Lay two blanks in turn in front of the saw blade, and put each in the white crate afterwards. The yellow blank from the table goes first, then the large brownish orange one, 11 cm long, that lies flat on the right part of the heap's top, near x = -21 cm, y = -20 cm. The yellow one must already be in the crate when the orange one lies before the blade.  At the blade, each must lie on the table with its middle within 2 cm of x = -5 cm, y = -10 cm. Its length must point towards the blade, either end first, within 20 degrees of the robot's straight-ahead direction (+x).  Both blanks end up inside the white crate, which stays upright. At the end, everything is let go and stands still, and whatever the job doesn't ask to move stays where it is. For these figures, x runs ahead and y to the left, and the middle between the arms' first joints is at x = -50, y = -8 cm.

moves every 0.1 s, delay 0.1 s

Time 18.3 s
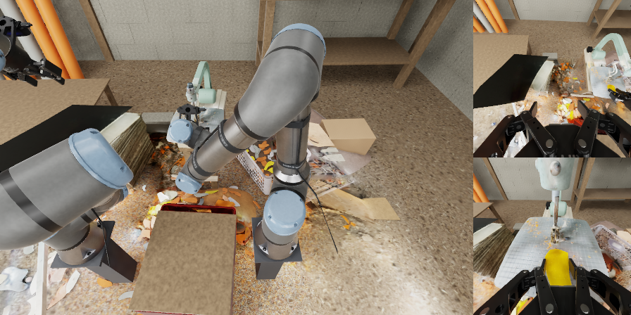C551 R460685438499569573600500501052 L354612416503589546600496501088

R494501500
R497501500
R498501500
hold
hold
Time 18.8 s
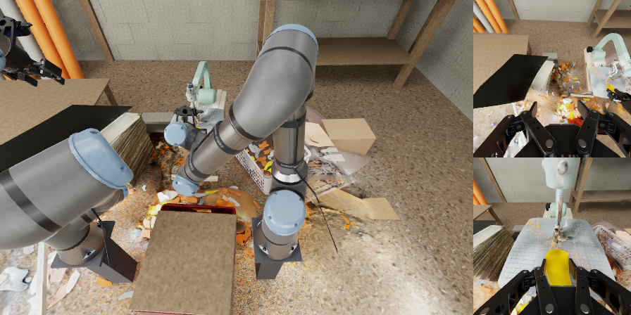C551 R458686438501567574600500499052 L354612416503589546600496501088

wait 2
R500500500500500500519
R500500500500500501519
R500501500497500500519
R500502500495501500519
R500503501490501500518
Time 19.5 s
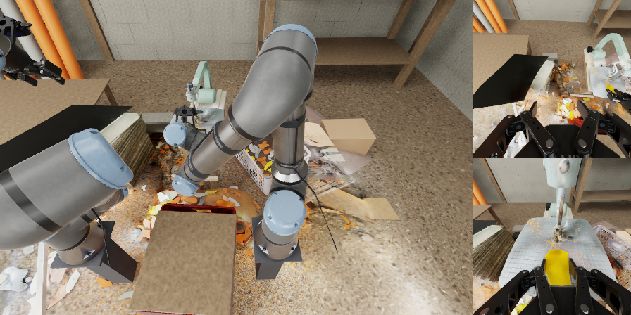C551 R458686438501568574600500499060 L354612416503589546600496501088

R500502501486501500500
R500502501482500501500
R501501501480500501500
R501501501480500501500
R501500500481500501500
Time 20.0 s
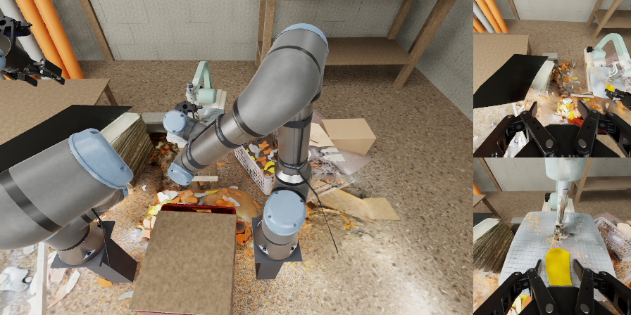C551 R458687438501578563600500499071 L354612416503589546600496501088

R500500500484500500500
R500499500487500500500
R500499500491500500500
R500499500495500500500
hold
